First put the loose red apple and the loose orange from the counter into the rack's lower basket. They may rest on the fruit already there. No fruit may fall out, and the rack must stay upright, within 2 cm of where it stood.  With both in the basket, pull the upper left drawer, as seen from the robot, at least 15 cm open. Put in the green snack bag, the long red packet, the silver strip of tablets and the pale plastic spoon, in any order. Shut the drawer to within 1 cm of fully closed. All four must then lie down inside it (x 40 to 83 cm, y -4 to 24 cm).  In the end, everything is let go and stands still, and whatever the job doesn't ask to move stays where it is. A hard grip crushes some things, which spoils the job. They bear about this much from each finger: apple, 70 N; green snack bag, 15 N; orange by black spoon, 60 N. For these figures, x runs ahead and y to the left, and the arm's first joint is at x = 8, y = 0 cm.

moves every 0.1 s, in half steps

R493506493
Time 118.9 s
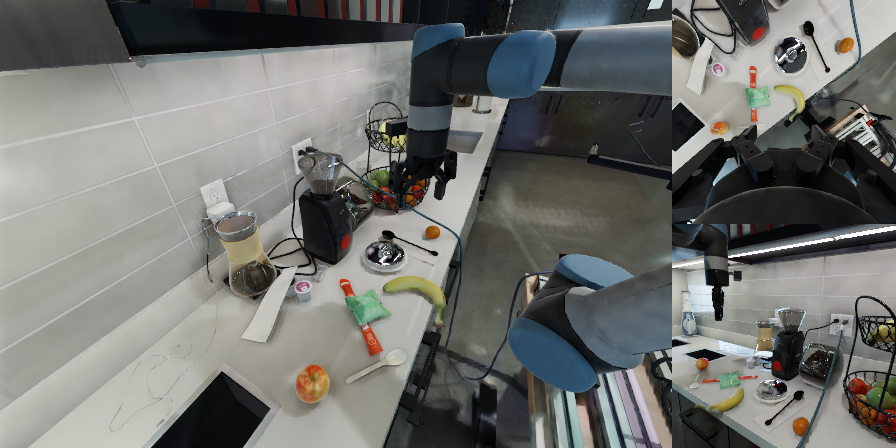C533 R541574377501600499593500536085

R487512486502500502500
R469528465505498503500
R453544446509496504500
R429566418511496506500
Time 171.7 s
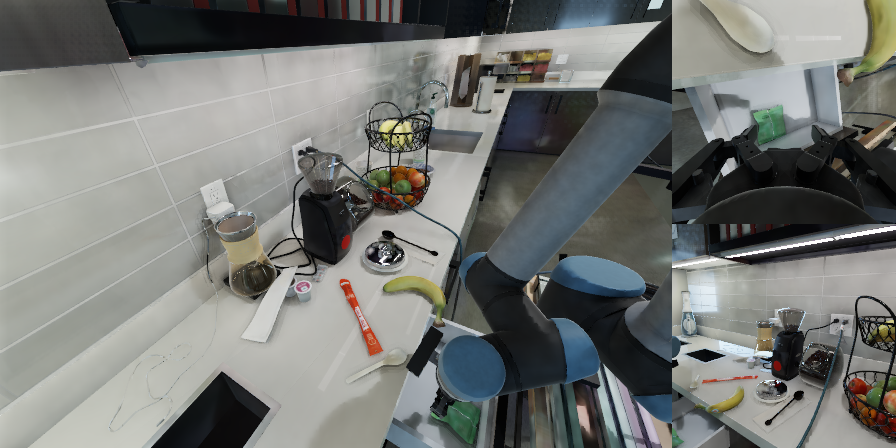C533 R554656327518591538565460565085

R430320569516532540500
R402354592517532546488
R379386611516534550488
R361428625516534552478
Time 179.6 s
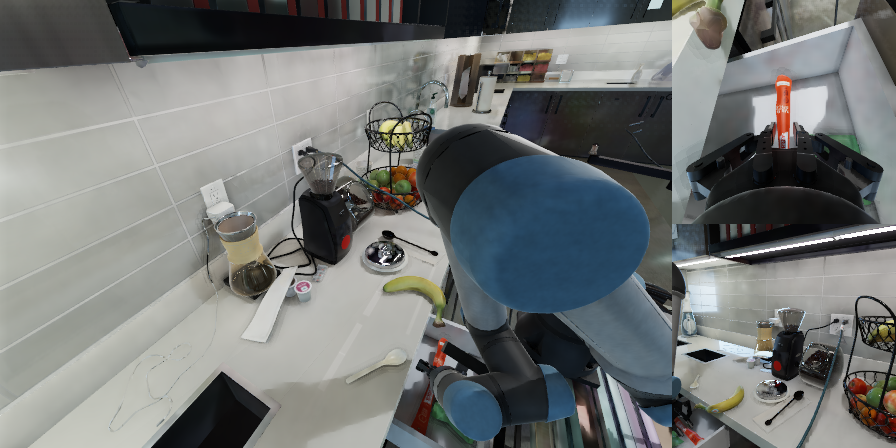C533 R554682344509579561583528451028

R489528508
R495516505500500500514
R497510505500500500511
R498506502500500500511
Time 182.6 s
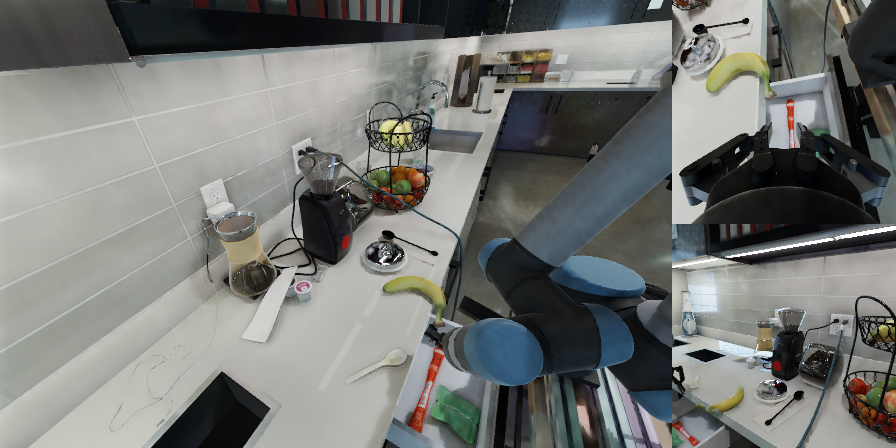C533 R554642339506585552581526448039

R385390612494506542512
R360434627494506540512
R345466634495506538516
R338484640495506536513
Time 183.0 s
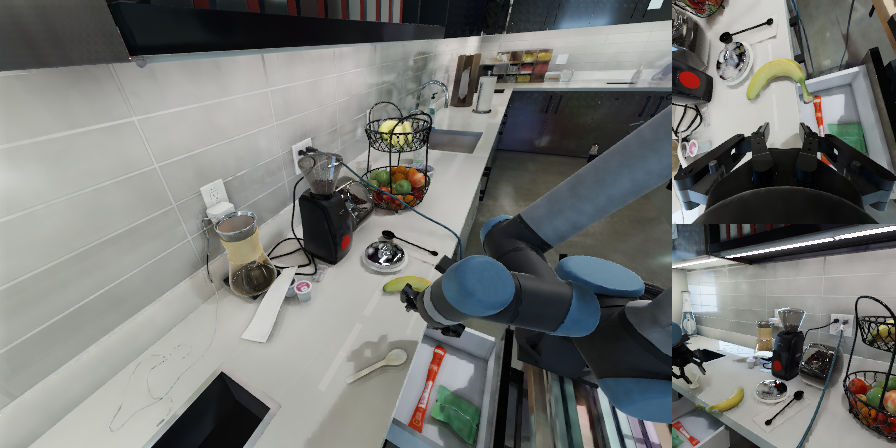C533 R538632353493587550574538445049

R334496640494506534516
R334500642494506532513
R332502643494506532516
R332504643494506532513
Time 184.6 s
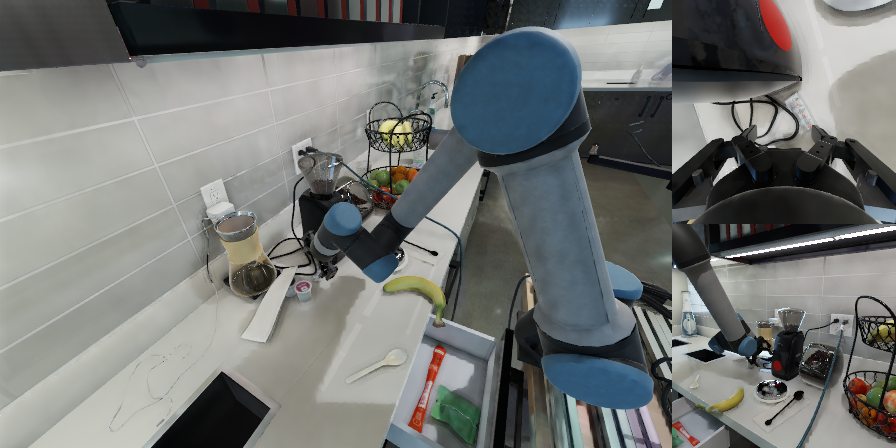C533 R472639407464582544551558436085

R490512512
R495508507
R497506505
R499504504
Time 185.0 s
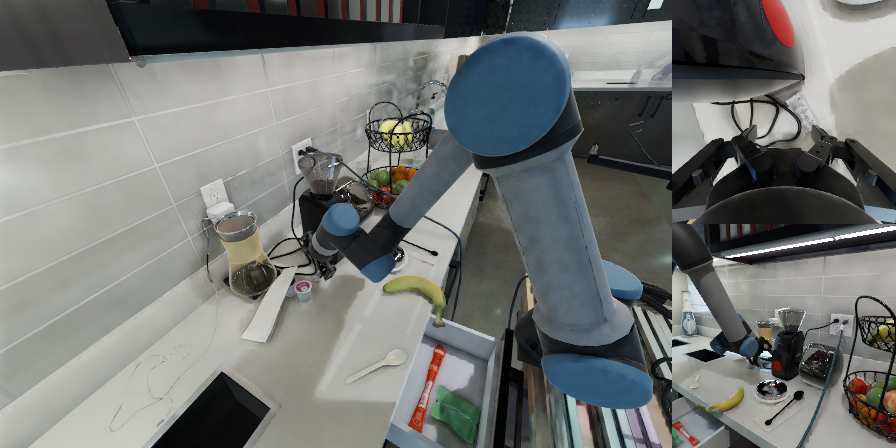C533 R471640408464582544551558436085

R501504504
R500504502
hold
hold
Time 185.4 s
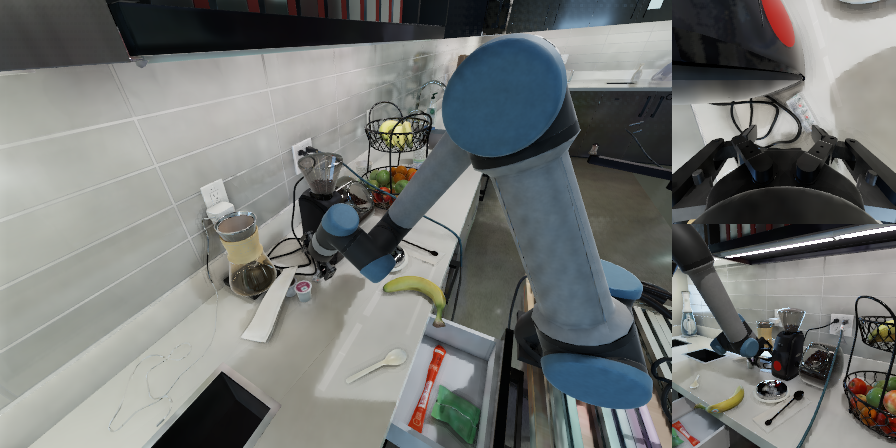C533 R471640408464582544551557436085

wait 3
R495504505
R490510510
R481516520
R475520527
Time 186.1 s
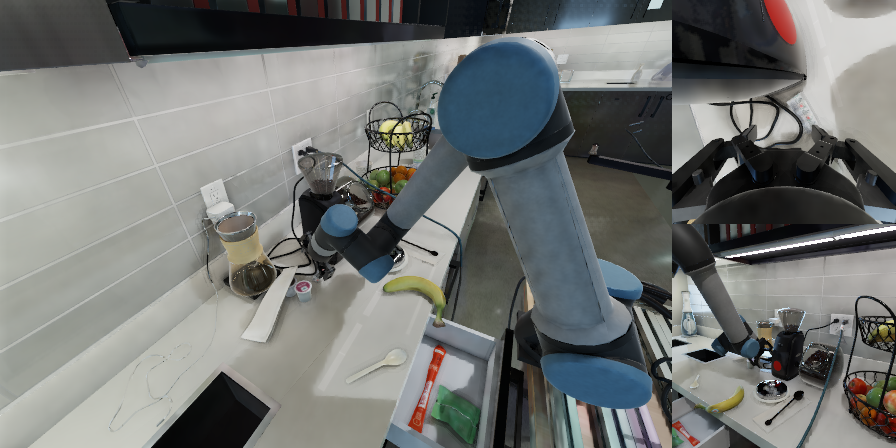C533 R470641409464582545551557436085

R479524520
R488526511
R500524500
R513522493
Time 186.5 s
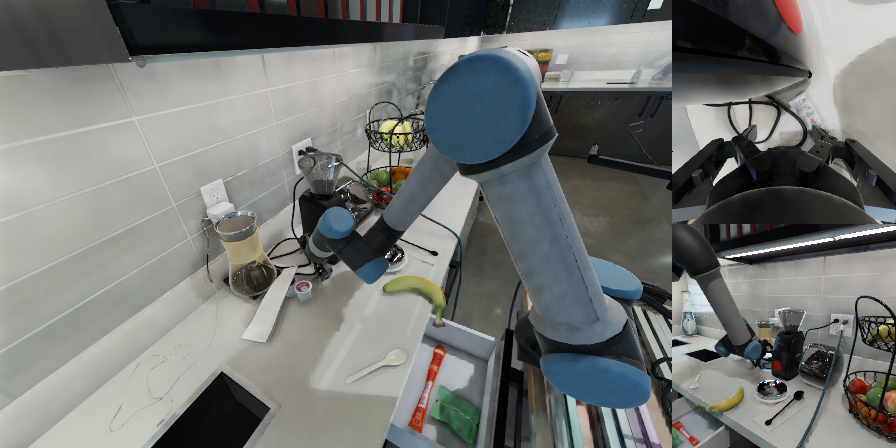C533 R468644411464582545551557436085

R535516491
R555510489
R571508488
R581504488
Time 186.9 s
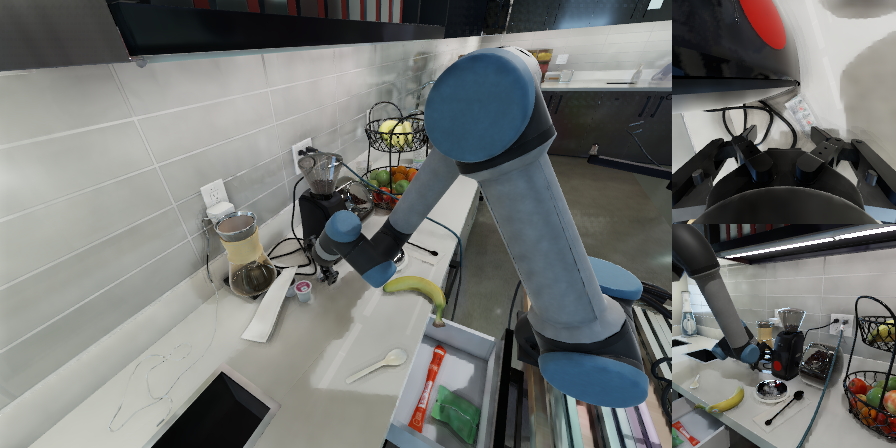C533 R474646410464582545551557436085

R579498489
R573494490
R551480492501496494500
R534468495502492487500
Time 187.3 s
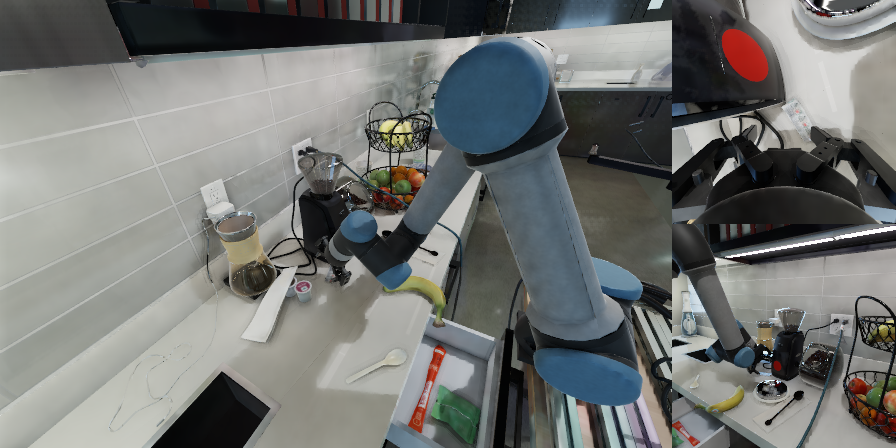C533 R482645409464582544552557436085

R524468497502480469491
R520472500503470453491
R523480502503458434482
R525486501505450420482
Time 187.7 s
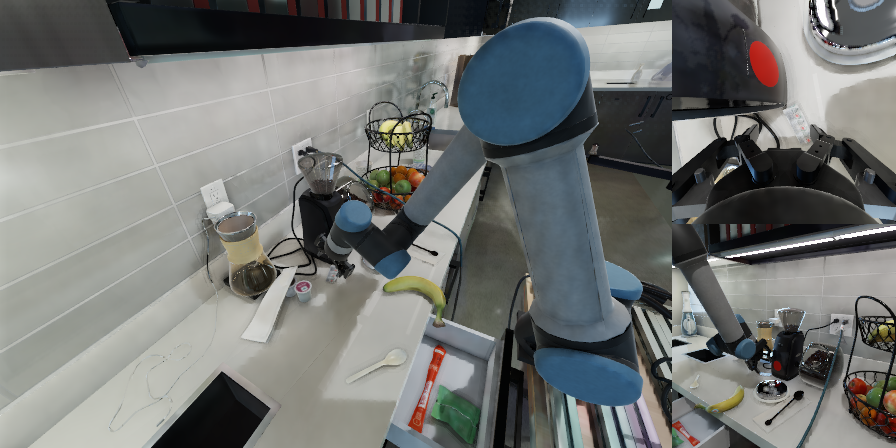C533 R485643409475587542568547443078

R525492501506446413480
R525494501505444411484
R521496502505450422484
R519496502505456430488
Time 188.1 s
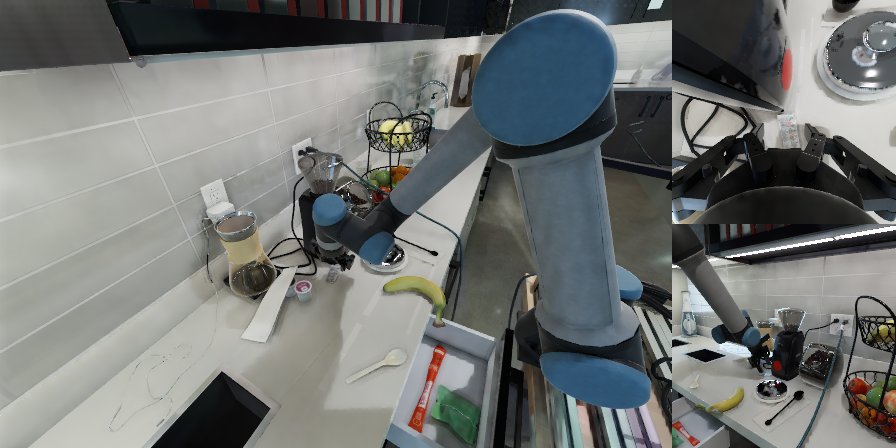C533 R488643410498591541590520462062

R515496501504466446490
R510498500503474461494
R506498499501484475500
R504500497501490485500
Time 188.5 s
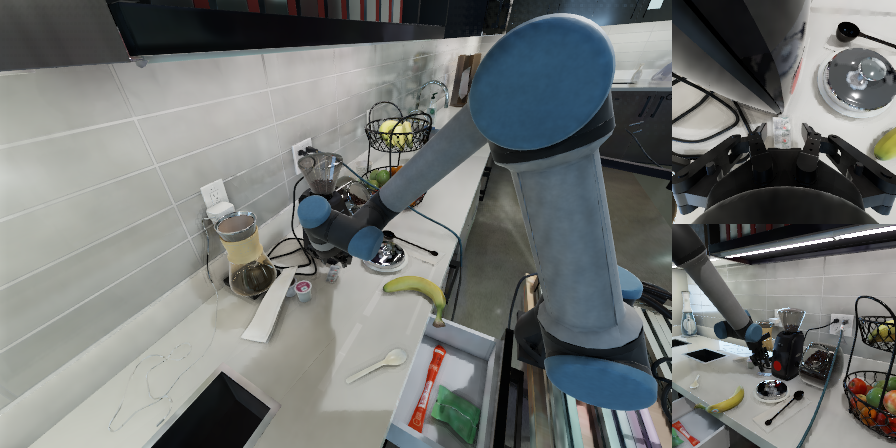C533 R489642410509590542596503473054

R502500498500494492500
hold
hold
hold
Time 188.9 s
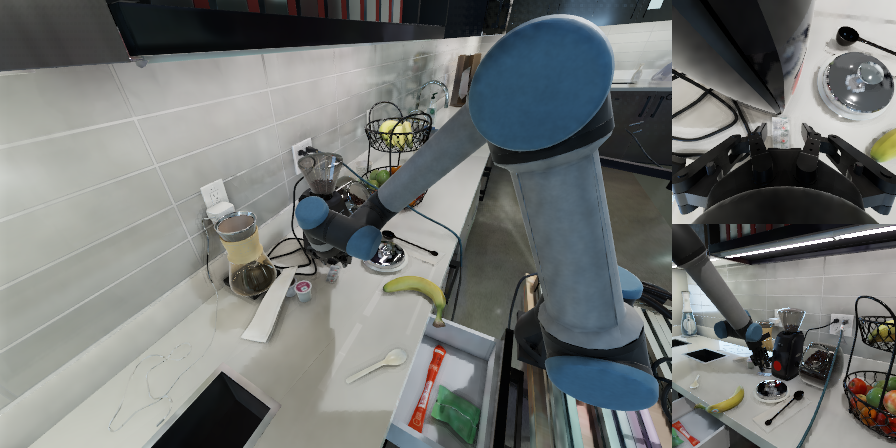C533 R490642410511590543597500475054

hold
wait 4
R495510505500498500500
R492520510500496500500
R491530514500494500500
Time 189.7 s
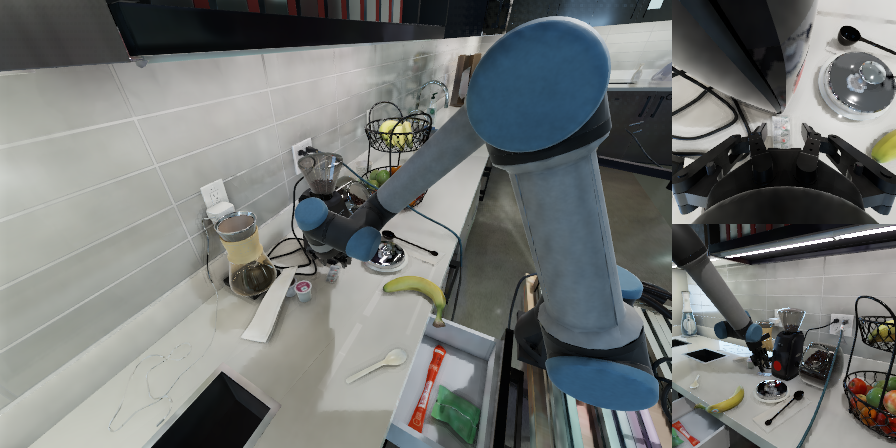C533 R489643410511590543597500476054

R489538518500492500500
R493536518500494500500
R497532515
R498524511
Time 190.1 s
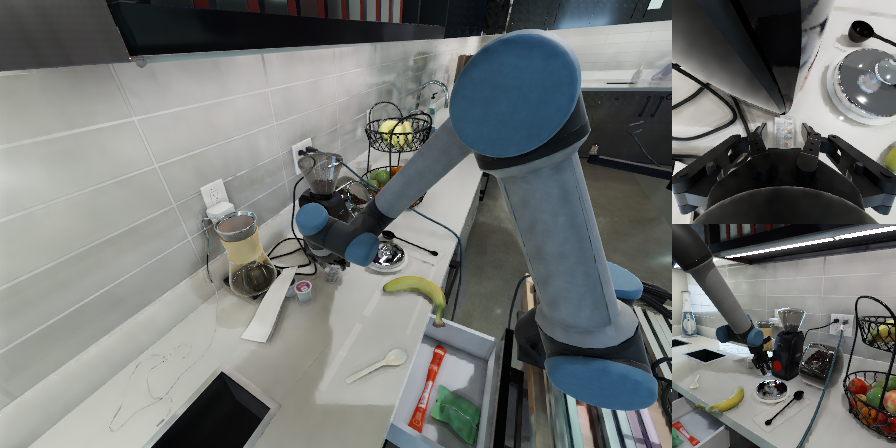C533 R488647412510590543598500479054

R500514508
R501508506
R501504504
R501502504500500500462
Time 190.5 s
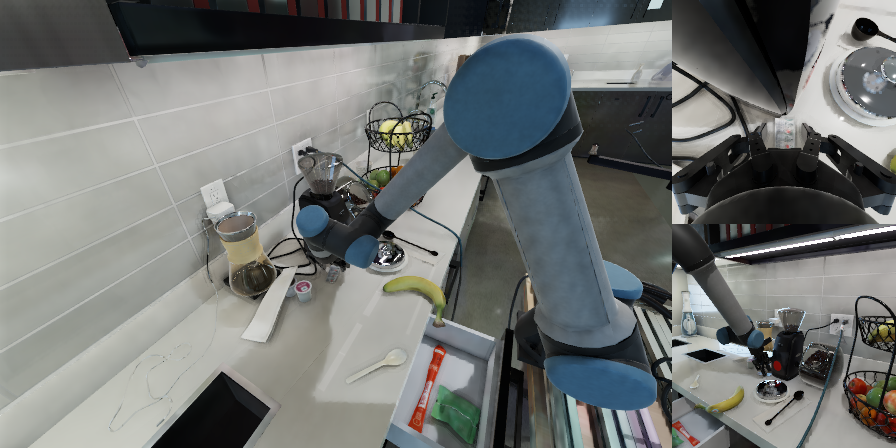C533 R488649412510590543598500479054

R500502502500500500462
R500500502500500500462
hold
R500500502500500500470
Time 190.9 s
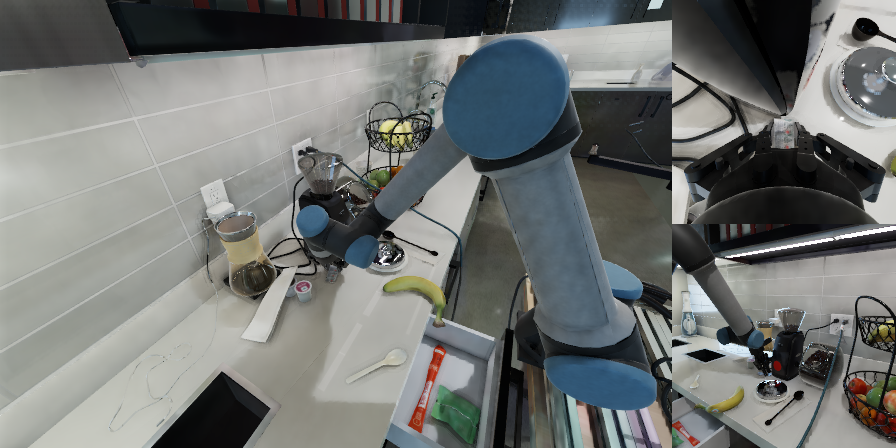C533 R488649412510590543598500479031

R500500500500500500484
R500500500500500500485
R500500500500500500486
R500500500500500500486
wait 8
R505490495
R510480490
R522450475500502500490
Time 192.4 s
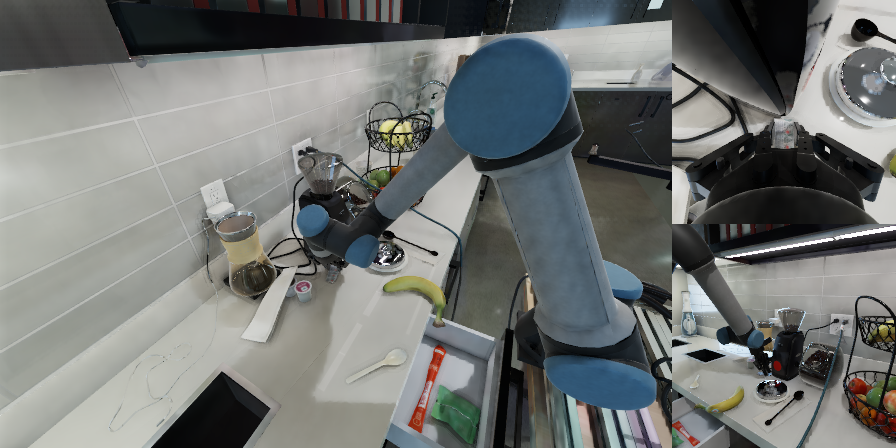C533 R488648412510590543598499479030

R532422463
R553392435500506500490
R572374411500508500490
R599398381500512500490
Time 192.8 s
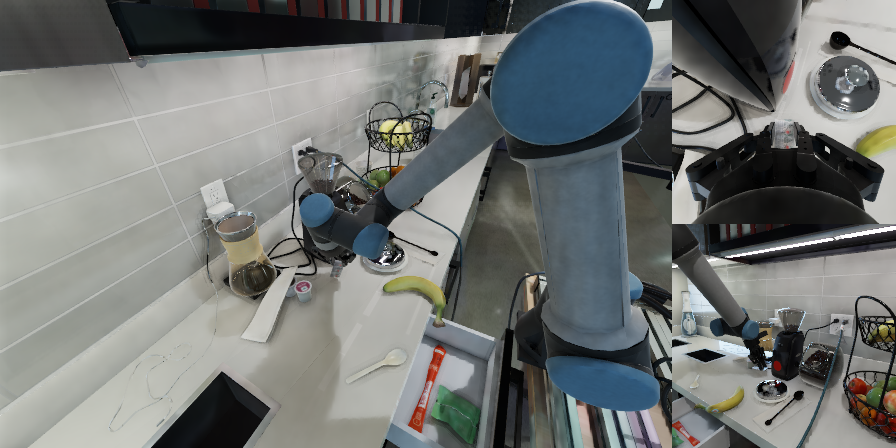C533 R494637406511590543597499477030

R621428356500516500490
R634462341500518500490
R641484334500518500490
R644496331500518500490
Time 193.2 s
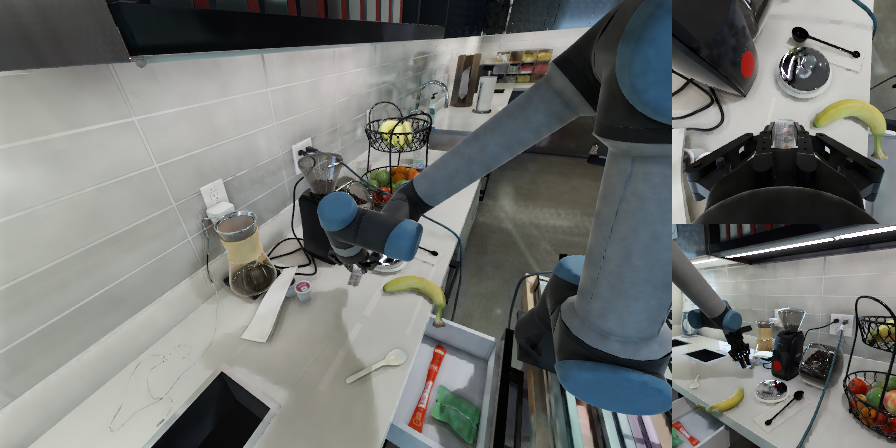C533 R509631388514590541595499470030

R646500331500518500490
R646502331500518500490
R648504331500520500490
R648504331500520500490
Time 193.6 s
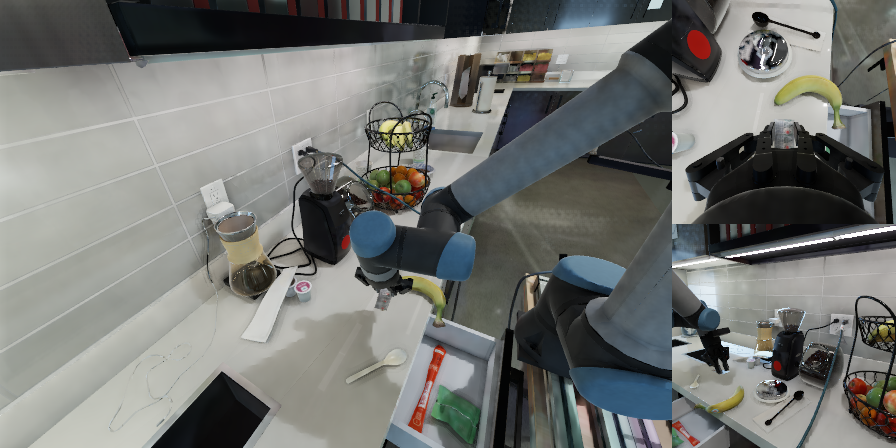C533 R526631367517590540593499462030

R648504331500520500490
R648502329502520500490
R650500328502518498490
R644534350506518497490
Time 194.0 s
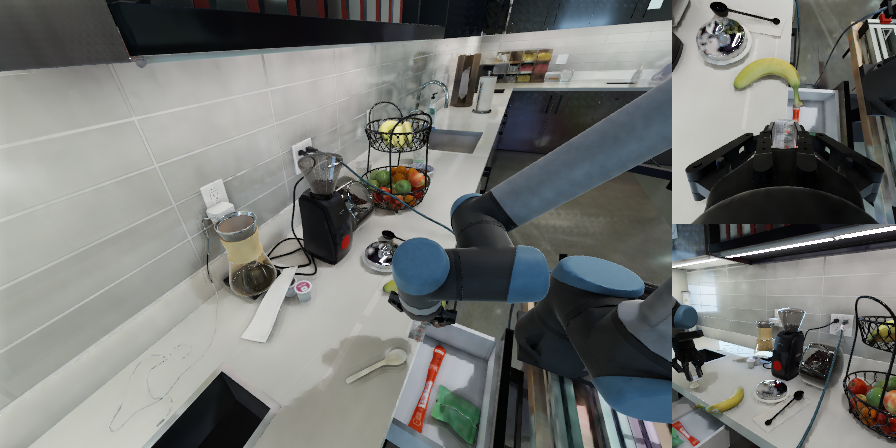C533 R543632347521590539589499455030

R640568371507516495490
R611612423513512493490
R585644467515508491490
R560660503518504490490
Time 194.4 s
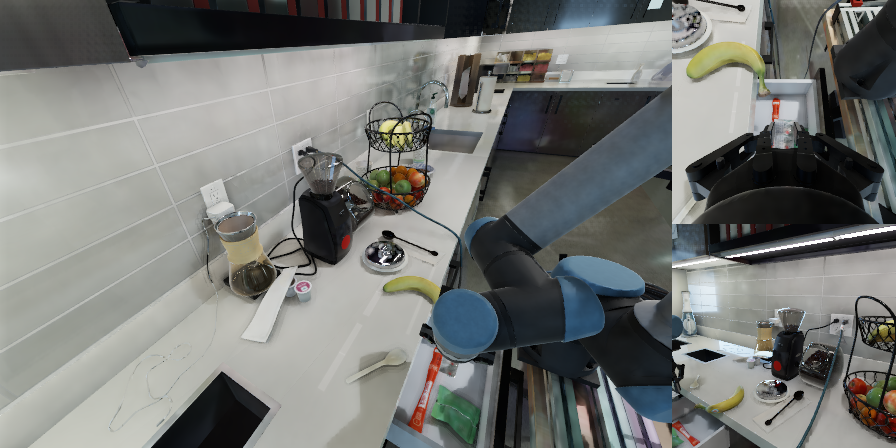C533 R557643335525588541586498450029

R543668524518502488490
R537670534518500488490
R534672538518500488490
R533664544518498488490
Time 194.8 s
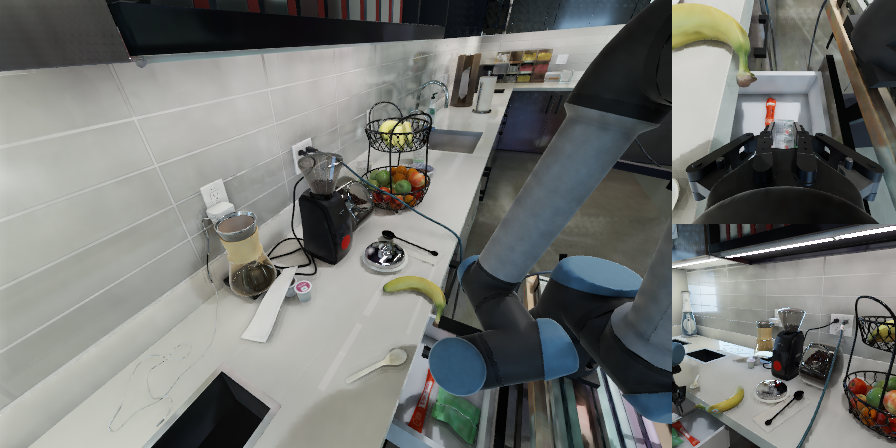C533 R561664339530583547586498449029

R534656550517500491490
R538628560513500493490
R539604566507500497490
R536574558
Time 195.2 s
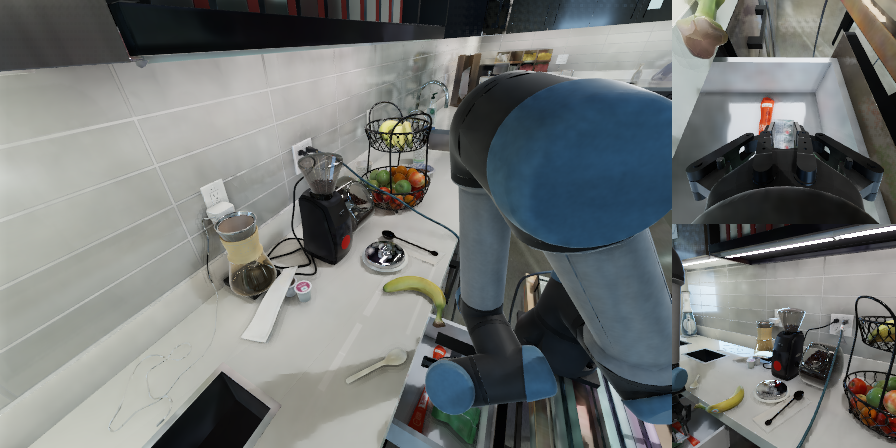C533 R564681346532579552586498449029

R530552549
R521532535
R514518522
R508508511502500498514
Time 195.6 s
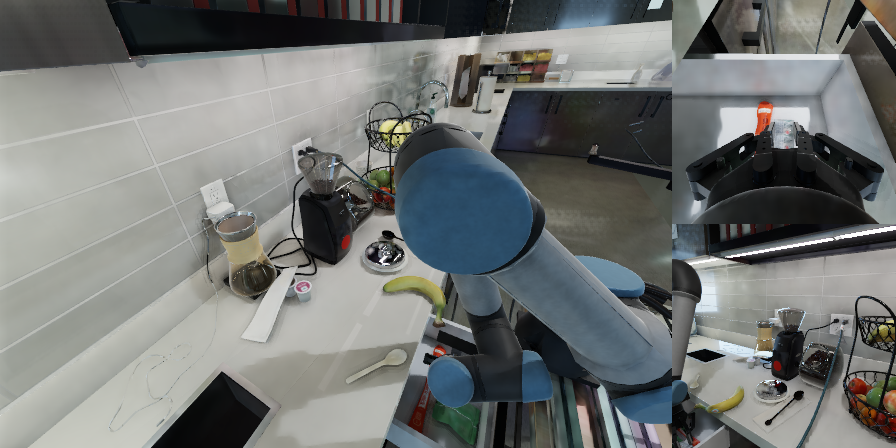C533 R567686350532579552586498449029

R505502505502500498512
R505500503502500498512
R502500502500500500512
R502500502500500500510
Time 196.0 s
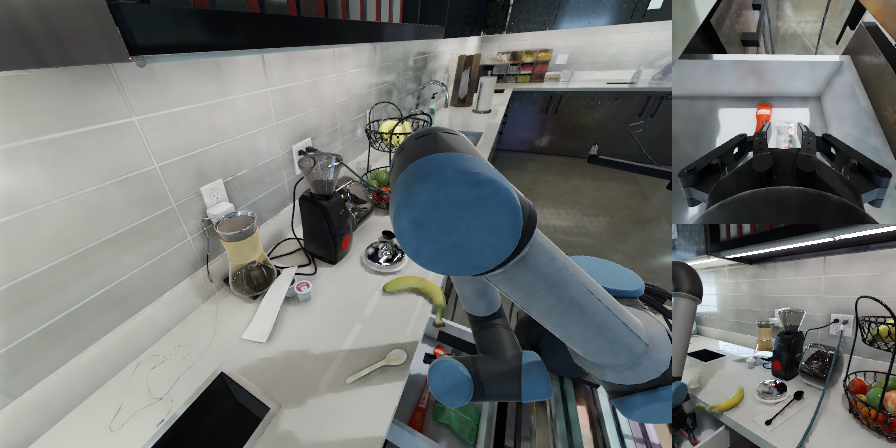C533 R568686351533579552586498449041

hold
hold
hold
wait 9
R494492491
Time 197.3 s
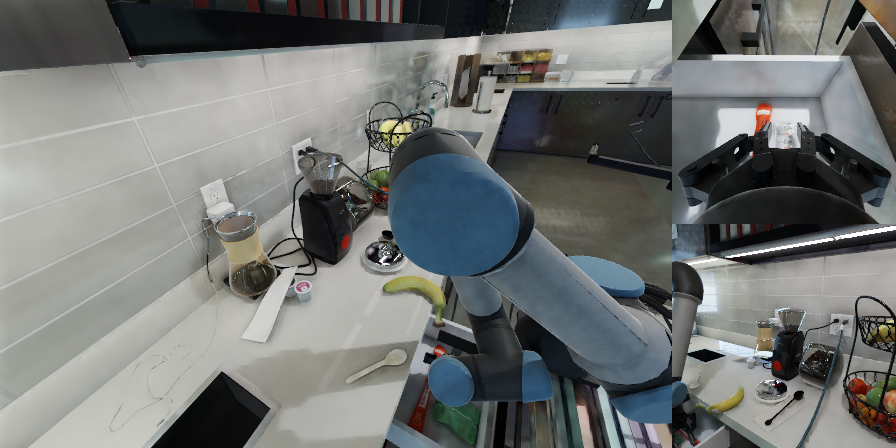C533 R568686351533579552586498449040

R491486483
R478464459
R468446439498500502500
R454410421491500508500
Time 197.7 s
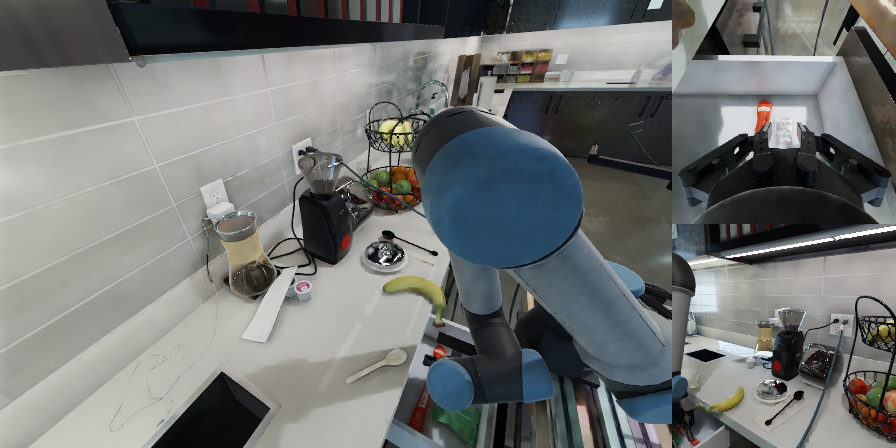C533 R566683347533579552586498449040

R446378411482500514500
R441350404475500517500
R438332400471502520500
R437316417473512518500
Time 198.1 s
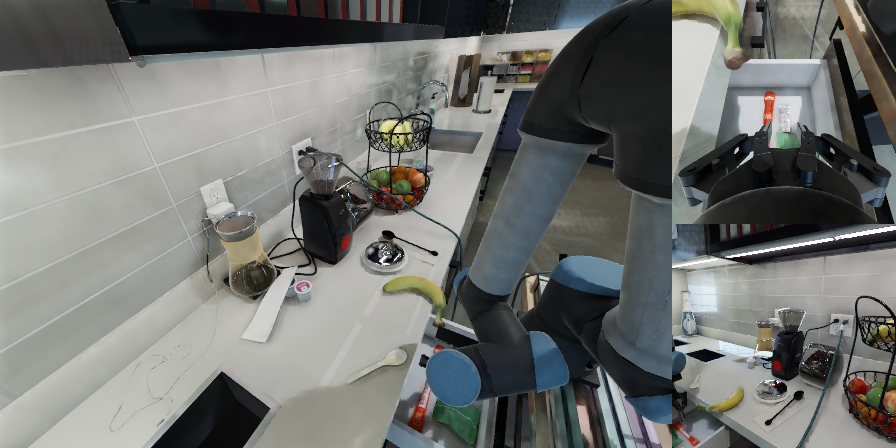C533 R559667336528585544586498449040

R438304435478520514500
R421302462487540509500
R403306484496554503500
R367342497505574495494
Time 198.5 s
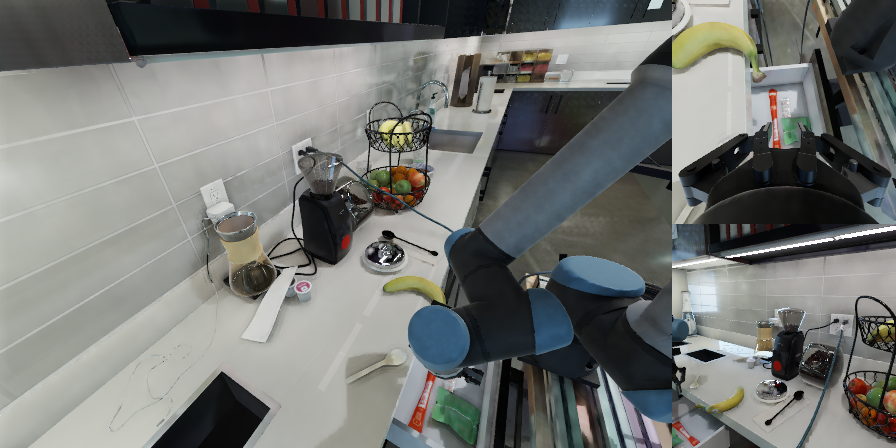C533 R549644330530589535578498437040

R336378507511586492494
R323432510512588489491
R319476511514584487491
R347520509510566490493
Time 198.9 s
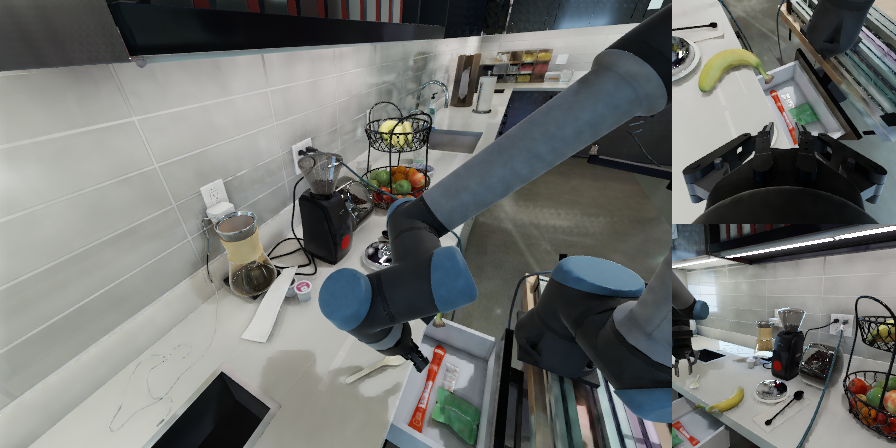C533 R529634331545586525551498414034

R377550508509548492500
R414556507505530495500
R442554505504516497500
R466538503502508498500
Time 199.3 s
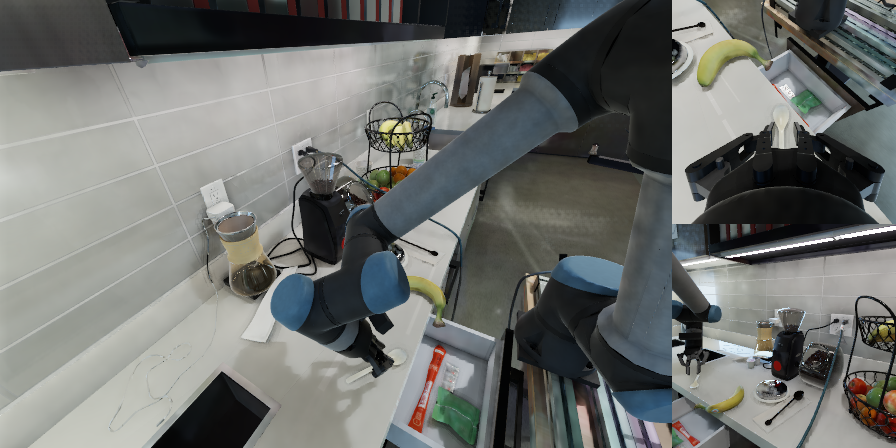C533 R518640332551584520537500407030

R480524502
R488512502
R492506502
R494502501
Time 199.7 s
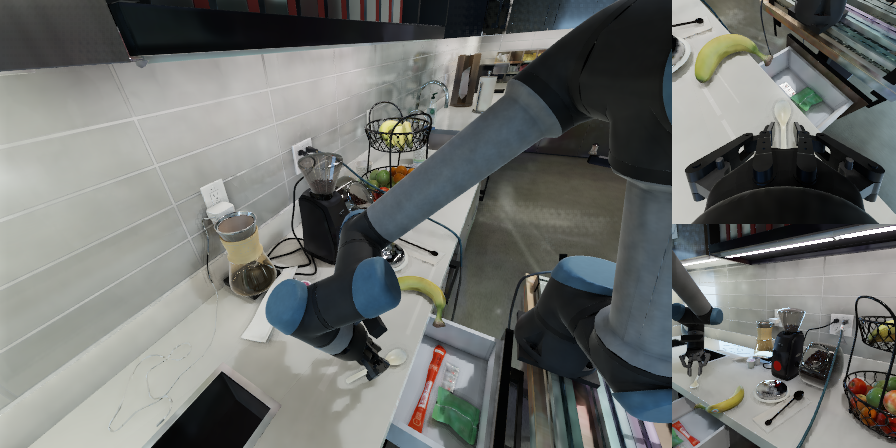C533 R516642332551584520536499407030

hold
hold
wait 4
R502510500
R502520500
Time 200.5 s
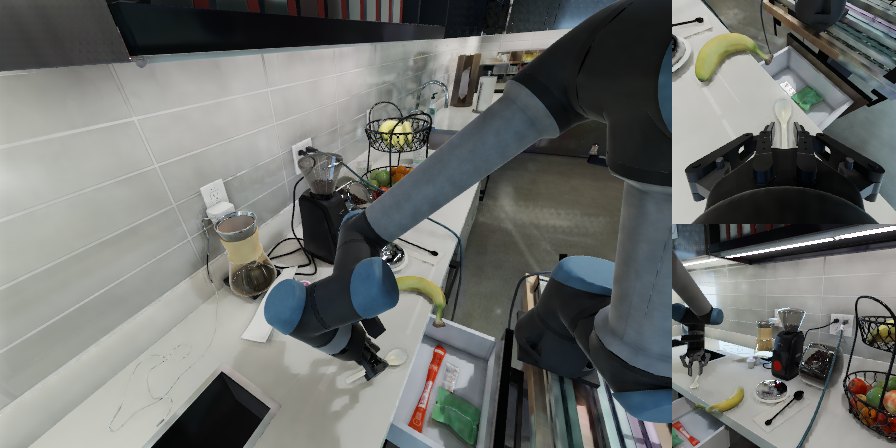C533 R515642332551584520536500407030

R504530501500498502500
R507538503
R509536502
R509532502
